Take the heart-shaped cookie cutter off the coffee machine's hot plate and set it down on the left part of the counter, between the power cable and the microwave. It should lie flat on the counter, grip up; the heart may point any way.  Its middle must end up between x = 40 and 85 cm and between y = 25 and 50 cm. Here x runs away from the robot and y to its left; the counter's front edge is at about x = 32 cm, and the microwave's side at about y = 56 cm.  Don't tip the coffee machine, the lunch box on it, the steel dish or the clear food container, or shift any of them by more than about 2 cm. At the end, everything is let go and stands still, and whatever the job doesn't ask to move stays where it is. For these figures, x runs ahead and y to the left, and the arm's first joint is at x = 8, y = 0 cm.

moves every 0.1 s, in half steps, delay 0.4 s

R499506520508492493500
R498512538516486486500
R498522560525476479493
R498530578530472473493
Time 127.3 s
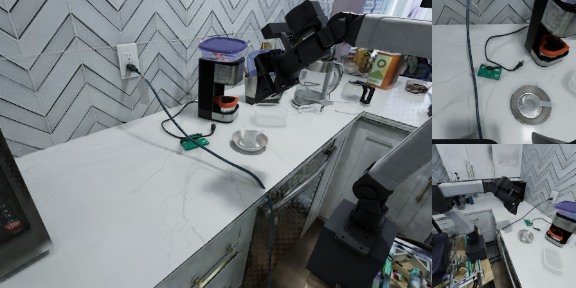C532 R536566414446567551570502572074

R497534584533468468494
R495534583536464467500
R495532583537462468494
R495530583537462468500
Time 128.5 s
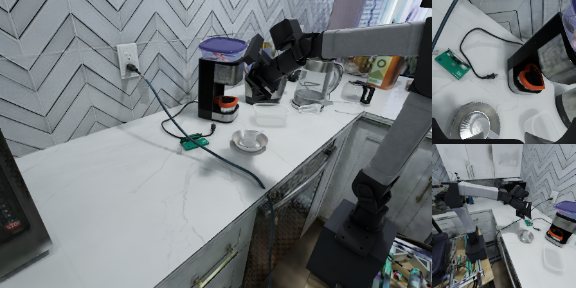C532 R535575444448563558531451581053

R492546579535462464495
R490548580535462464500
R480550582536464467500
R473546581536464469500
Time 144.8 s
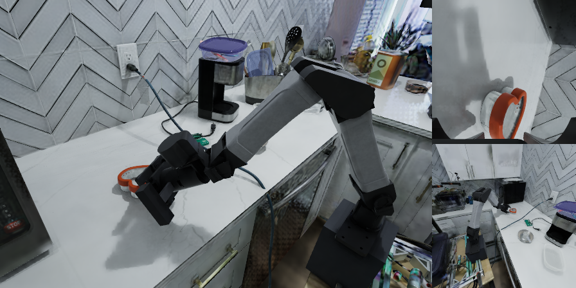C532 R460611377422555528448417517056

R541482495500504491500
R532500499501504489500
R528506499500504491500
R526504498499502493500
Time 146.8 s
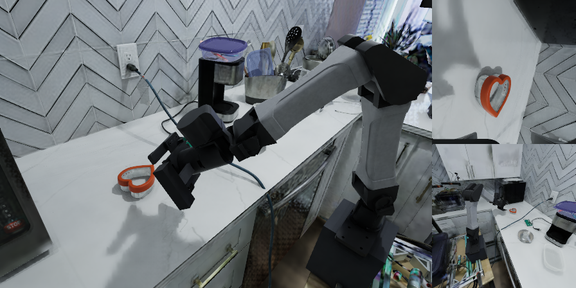C532 R471597373422556528447417517073

hold
hold
hold
hold
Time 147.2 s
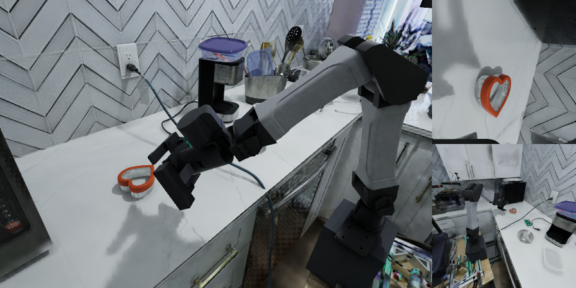C532 R471597373422556528447417517073

hold
hold
hold
hold
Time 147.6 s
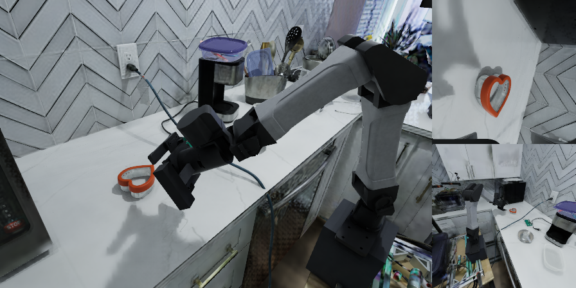C532 R471597373422556528447417517073

done
